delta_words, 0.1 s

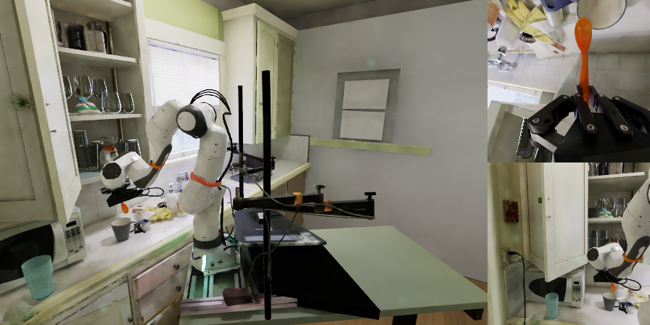R -659 436 1208, -38 52 77, -82 19 -53, 19. Camera 715, 0 23 97, 100 0 0

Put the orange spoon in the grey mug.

R left 40 down 12 away 4 tipnear 1 ccw 1 close 19
